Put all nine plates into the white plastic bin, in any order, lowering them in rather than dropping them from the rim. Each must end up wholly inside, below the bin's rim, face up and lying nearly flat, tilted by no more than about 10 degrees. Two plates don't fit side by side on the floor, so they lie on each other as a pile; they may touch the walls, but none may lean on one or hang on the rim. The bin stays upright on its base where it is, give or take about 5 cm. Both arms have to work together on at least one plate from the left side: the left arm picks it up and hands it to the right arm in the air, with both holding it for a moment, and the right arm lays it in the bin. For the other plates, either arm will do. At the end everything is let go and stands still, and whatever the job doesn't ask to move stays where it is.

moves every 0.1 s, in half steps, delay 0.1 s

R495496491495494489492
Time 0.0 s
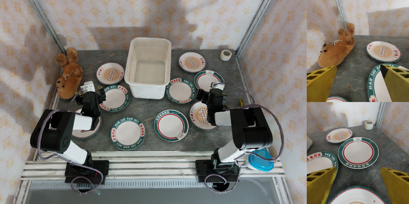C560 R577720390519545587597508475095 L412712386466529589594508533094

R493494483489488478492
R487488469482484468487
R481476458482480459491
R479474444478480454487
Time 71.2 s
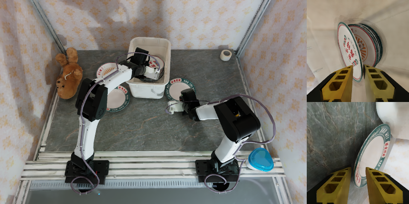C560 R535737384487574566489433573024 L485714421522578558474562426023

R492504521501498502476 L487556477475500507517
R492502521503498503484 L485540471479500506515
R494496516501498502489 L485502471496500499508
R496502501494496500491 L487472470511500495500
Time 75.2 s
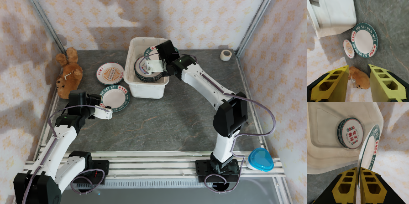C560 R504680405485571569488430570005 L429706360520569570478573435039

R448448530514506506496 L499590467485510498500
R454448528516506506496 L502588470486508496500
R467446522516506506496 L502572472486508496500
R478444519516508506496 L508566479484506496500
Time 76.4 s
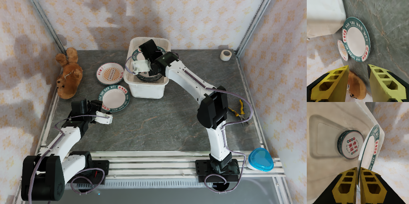C560 R491684408484573566483432571005 L428720364521567572476575438039

R497436518517508509496 L513550465478504496500
R497436518517508509496 L510548464478502496500
R497436518517508509496 L510548462478502496500
R499436517517508509496 L509550460476502497500
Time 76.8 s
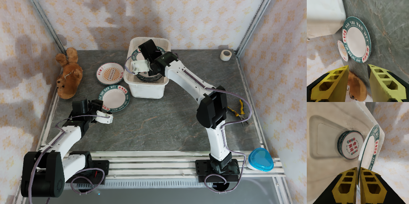C560 R491684408484573566483432571005 L428720365521566572476575439039

R498436515517508509496 L510552457476502497500
R498442515517508509496 L510548462476502497500
R499458511512506507496 L506538469480500495500
R500474506507504504496 L503526476482500497500
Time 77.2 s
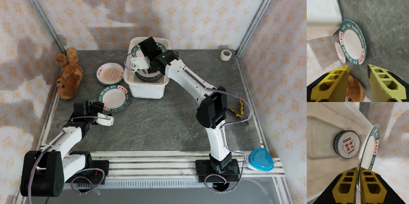C560 R491679410485570570487428568005 L429724362522569569476572435039

R497480505506502505496 L503518480489500497500
R497484503506500505496 L502512487491500498500
R498492501 L500504494
R498494501
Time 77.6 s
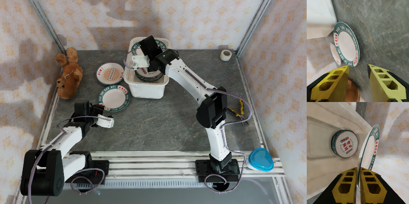C560 R491677410485568572488427567005 L429726359523573564477568431039

R498494501
L499494504
L500494506
R501500496 L500494506
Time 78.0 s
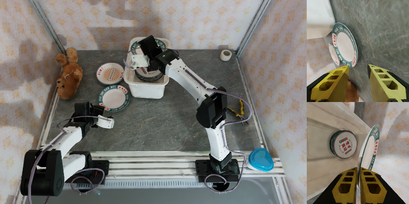C560 R490676411484567572489426566005 L430727359523574564477568430039

R501500496 L500494506
R503500495 L499494504
R503494495 L500494506
R501492496 L499494504
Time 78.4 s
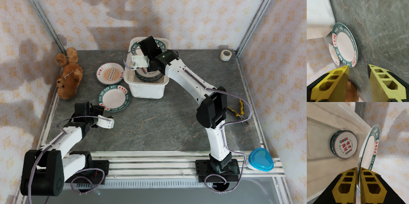C560 R490678411484568572489426567005 L430727359523574564477568430039

R501488498 L499494504
R501488498 L499494504
R501488498 L499494504
R499492498 L499494504
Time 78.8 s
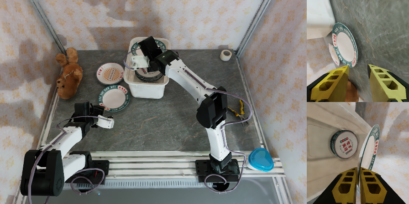C560 R491677411484567572489426566005 L430727359523574564477568430039

L499494504
L499494504
L499494504
L499494504
R498524507495500497496 L502506508
R498546515493498498496 L505518511
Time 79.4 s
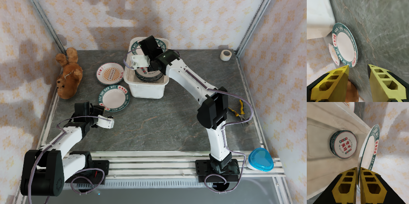C560 R491676411484567573489426566005 L430727359523573564477568431039

R497572524489498497496 L506526515
R495600533486498496496 L508534512
R498610534484498494496 L505530509
R499636540481498493496 L502528508
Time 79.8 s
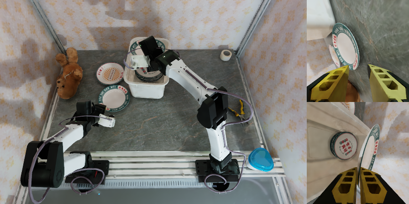C560 R490678412482567572490426567005 L431729362524572565476569432039

R499652540479498492496 L501528504
R498654536481498491496 L501530502
R495652533481498493496 L500528506
R496650530483496492496 L498526509
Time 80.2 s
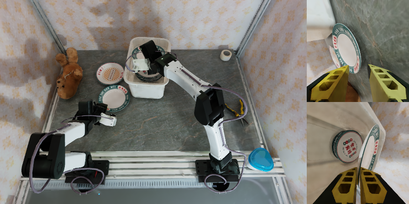C560 R490693415483572567488431571005 L432731364525572565476570433039

R498628528486498496496 L498522509
R500618523488498495514 L501512518
R503612516491498497500 L502506529
R503602512488498495509 L502506537
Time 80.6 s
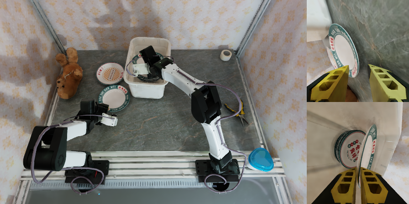C560 R489701418482572567488430571018 L433733366526573563475568431039

R507610502481498491500 L503508539501494502500
R507606504474500489504 L504512534501494502491
R510616505469500488505 L503514530501494502491
R511626503467500487506 L501514525501494502479
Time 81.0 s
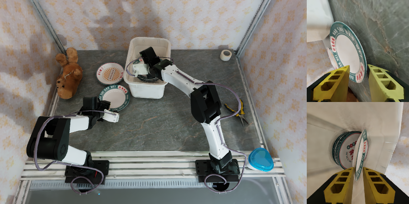C560 R487703420481571567488430571021 L435734371526573563476568431031

R519634494464500484500 L499514523503494503484
R524620483466500485517 L497512520505496503476
R527602478469502486516 L497508518507496502484
R527560478487502491508 L496498516507494502492
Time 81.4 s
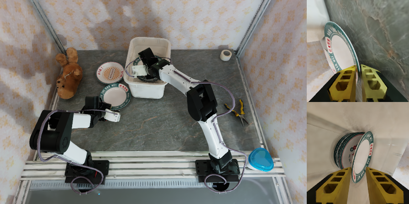C560 R487708420482575564487434574040 L435735374526572565476570432008

R527530478503502495500 L494502502499494502493
R529480477508502498500 L486474496497496503494
R523412487513500502500 L477442492497496503494
R526376476514496504500 L462408471498496501494
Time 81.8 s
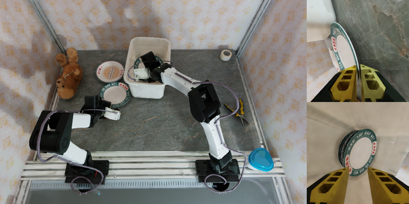C560 R489704418480571568488430570040 L435730375525569567476572435005

R537388449506490500500 L451400448496498501500
R547424417496482495500 L450376452
R552468393486476489500 L458358464506506498500
R545516391479470485500 L473370479505510496496
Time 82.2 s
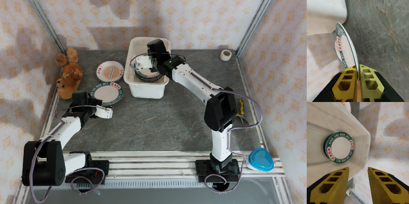C560 R495673410471557577492418557040 L426712368521570568480571433005

R534542396475468485500 L484390480503512497496
R530554404472468483500 L492410479499514496496
R522570427470474484500 L501436483499514496496
R522566425470472484500 L503424489503514497496
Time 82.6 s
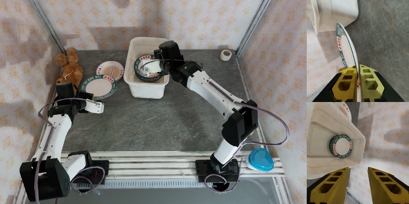C560 R499664397461554575486416553040 L421698366523571567480571432005

R526564419470470484500 L506410492507514496496
R531562407470468484500 L503390497511514495496
R527564423470472484500 L504404501513512496496
R525560422471470486500 L514418498509514495496
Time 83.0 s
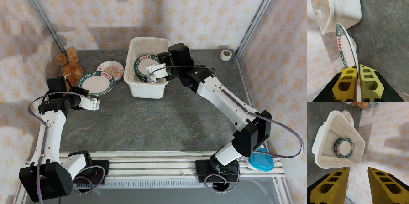C560 R502659386452552571481415549040 L420685365526569567479572434004

R522566419468468484500 L524432495505516494496
R524570405466464483500 L527424494504516493496
R518570420468470484500 L523434501507514494496
R518566418468470484500 L535442500507516494496
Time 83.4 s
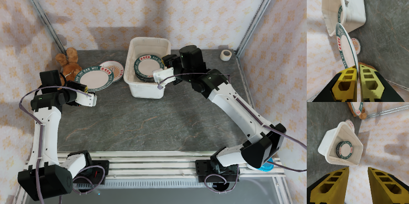C560 R506653376444550566476414545040 L422676364529569566478572434004

R516570414466468485500 L547452497507516494496
R520568405464466484500 L559450495504518493496
R516572420464472484500 L548454499506514492496
R508572421464470485500 L556456500508514491496
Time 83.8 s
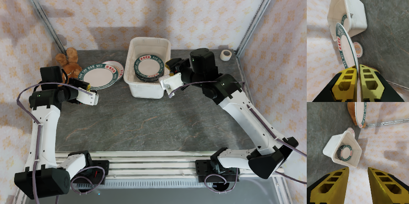C560 R509648365436549559472413540040 L428671363535569563474572436004

R502576422464470485500 L572466498507514490496
R500576421464470485500 L584468496505516490496
R494580431466472485500 L586468495507514490496
R487586441464474485500 L579468500510510491496
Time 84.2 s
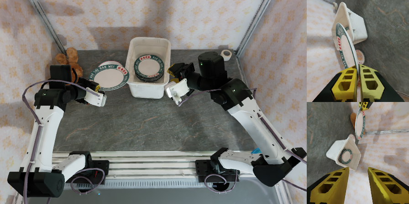C560 R510645356429547553469412536040 L441671360544569557469571437004

R482594453464476484500 L582468501514510490496
R480596462463478482500 L559468510516504491496
R476600476466484483500 L558468514518504491496
R471602486466488483500 L557472517518504491496
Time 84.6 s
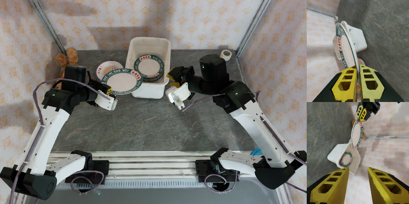C560 R508646353426548548466413535040 L452670356550569552466571438004

R467606493466490483500 L559476516518504491496
R468596503471492486500 L557480517516506489496
R473592508471494486500 L542482521514502492496
R479588508471496486500 L534482523514500492496
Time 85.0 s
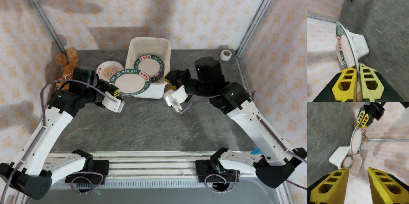C560 R505650352425550544464414536040 L460670354554568550463572442004

R485582505471496486500 L531480522516502491496
R487580500471496486500 L531478520516502491496
R487580500471496486500 L528478519516504491496
R487582500471496486500 L528478519516504491496
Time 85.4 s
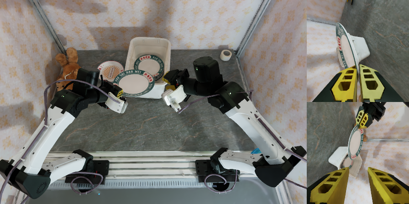C560 R505651353426550544463414536040 L464670354556567549462573443004

R489574497473496487500 L528480519516504491496
R495554491478498490500 L530480518514504492496
R500528487486498494500 L527480519514502492496
R502514487491498497500 L519480522514500492496
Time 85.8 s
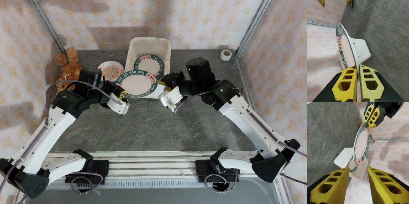C560 R503659353428558538459420543040 L466670353558566547461573445004

R502508493493500498500 L516478525514498492496
R501504498 L514478525514498492496
L514478525514498492496
L513478523514498492496
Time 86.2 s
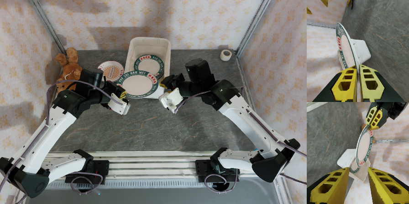C560 R504661352428560536458422546040 L466669353558566547461574445004

R501496502 L511480522514498492496
R501494502 L509482518510498493496
R501494502 L506484515509500495496
R501494502 L505486509507500496497
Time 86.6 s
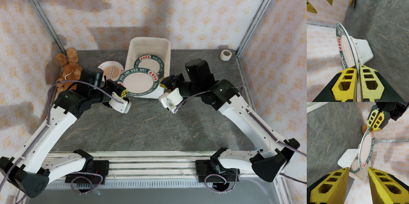C560 R504661352429560536458422546040 L468668355560563550463577448004

R501494502 L504490505
R501494502 L501496502
R501494502
R501494502
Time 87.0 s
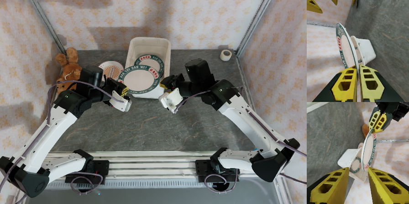C560 R504661352429560536458422546040 L468667356560561552464579449004

R501494502
R501494502
R501494502
R498496501
R498496501
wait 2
R486508508
R473518516502500501500
R463528523
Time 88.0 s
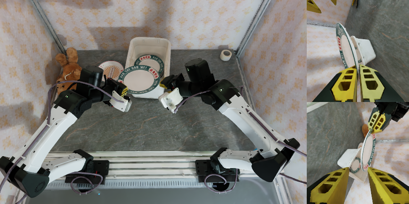C560 R502662352428561535457423546040 L468667356560561551464578449004

R460528528505502503500
R465530531506504500500
R476530526506506500500
R483530526504506499500
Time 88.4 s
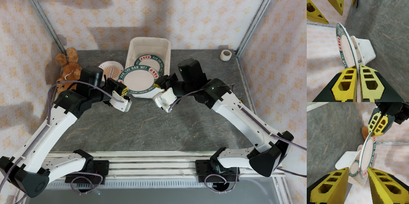C560 R497664354427559534457422545040 L468667356560561551464578449004

R486528523504506499500
R484526523504506499500
R483528522504506499500
R487526519504506499500
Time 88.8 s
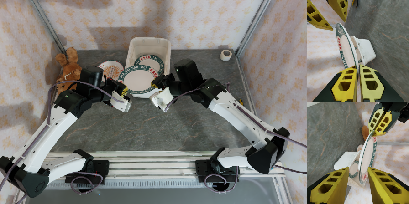C560 R494665356427559534457421544040 L468667356560561551464578449004

R489528520504506499484
R491528519503506497484
R492526517503506497476
R496524514501506498484
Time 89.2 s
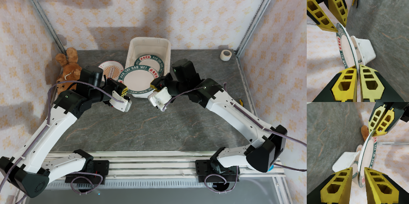C560 R493666357427559534457421544016 L468667356560561552464579449004

R499520511501506498492
R501522510501506498500
R501522510501506498500
R501522510501506498500
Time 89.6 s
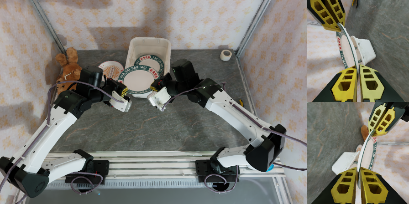C560 R492667357427558535458421544007 L468667356560561551464578449004

R500520508501506498493
R502516506501504498493
R504510505501502496495 L502494501
R505508503503500495495 L504494501
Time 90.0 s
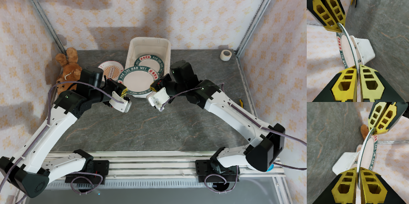C560 R492668358427558536460421546006 L468668356559562551463578449004

R505508503503500495495 L504494501
R505508503503500495495 L504494501
R505508503503500495495 L504494501
R505508503503500495495 L504494501
R505506503503500495495 L504494501
R505506503503500495495 L504494501
R505506503503500495495 L504494501
R505506503503500495495 L502494501
R505506503 L502494501
R505506503 L504494499
R504506501 L504494499
R502506501 L504496499499500498526
R503504503 L502498499499500498526
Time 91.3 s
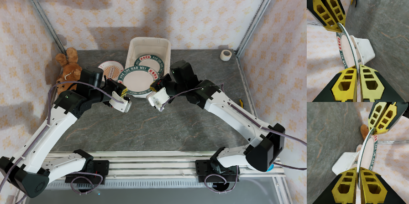C560 R492668358427558537459420544005 L468668355560562551464578448011

L497496497500500500534
R494490493495500506496 L486498496502500506516
R491486490493498510496 L467482480503500510508
R482462489495496520496 L446486464498498515500
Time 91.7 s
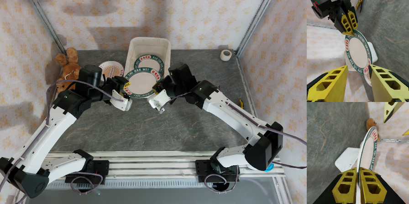C560 R496678359437568538449427545005 L470661355567554551470583452044

R484438509498506530496 L419498459492492521500
R490430528499516534496 L406516457485490527500
R500438542499526532496 L402530456480490533500
R498438542499524532496 L424552462477494534500
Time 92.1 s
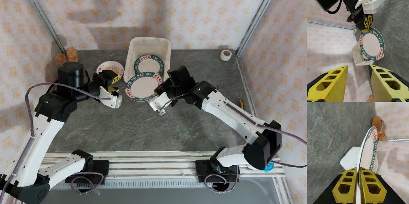C560 R498679360440570539449429548005 L460647352566547559476587457044

R503442551498528530496 L423560473472494533500
R507446558498530530496 L416562485470492534500
R508444564500532529496 L409556495470488534500
R505438567503532530496 L415560508472490531500
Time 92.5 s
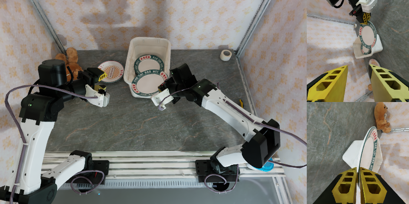C560 R504683367448573544453432557005 L449641351559548565476587457044

R498432570505532532496 L421574521467492529500
R493430567507530531496 L425582528464490527500
R486430567509530531496 L434590536466492525496
R480428566510528528496 L442594542467492524500
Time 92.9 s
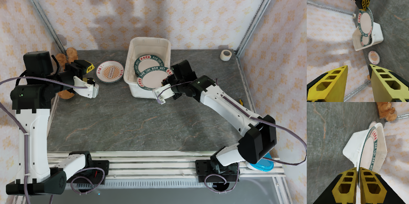C560 R507685374455574549459434563005 L438642360551553567475584453043

R476426567511528530496 L441596547469490522500
R475424557512524532496 L451584533473492521500
R472420554513522531496 L454586541475490520500
R467416558515522531496 L455590546477488521500
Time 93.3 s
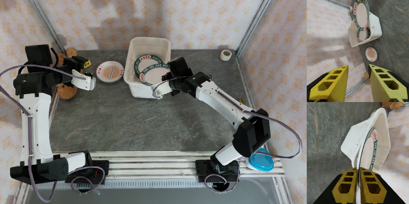C560 R507687380462576553463435567005 L433647368548557566475582448041

R461414566515524531496 L451600560477484521500
R464418554515520531496 L451600548475484522500
R463422551515520531496 L451616548473482521500
R460424549515520531496 L451630548471480521500
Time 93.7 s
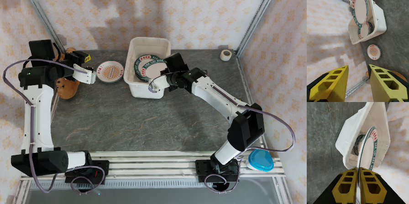C560 R507686386468575557467434568005 L431649377545556569474582450041

R452422556515522531496 L447644555468478520500
R455422546513518531496 L454632536468480520500
R462422534513514531496 L460612520470484519500
R464424534513516531496 L463616515472484519495
